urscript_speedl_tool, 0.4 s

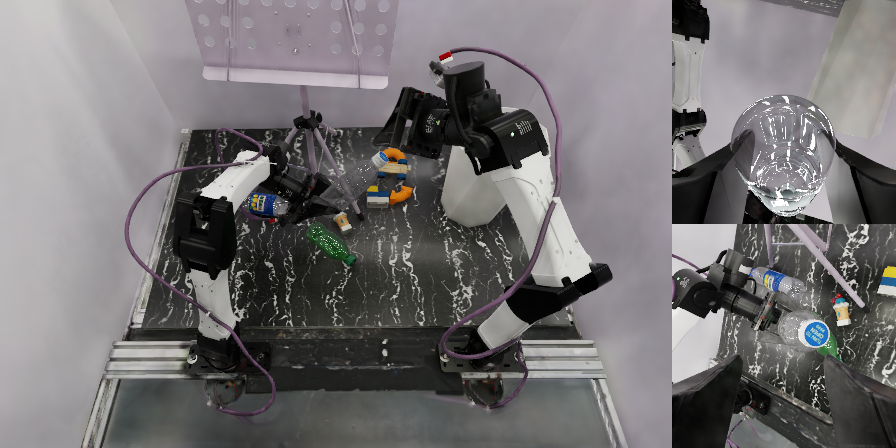R 100 539 509, -54 54 65, 81 56 20, 66. L -16 751 507, 82 52 -25, 14 24 96, 53. Camera 950, -2 86 51, 100 2 0

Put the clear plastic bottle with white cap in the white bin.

speedl(in_tool([-0.002, 0.000, 0.002, -0.01, 0.00, -0.01]), a=5) # right
rq_move(72) # right
speedl(in_tool([0.000, 0.004, 0.007, 0.01, 0.00, 0.01]), a=5) # left
rq_move(222) # left
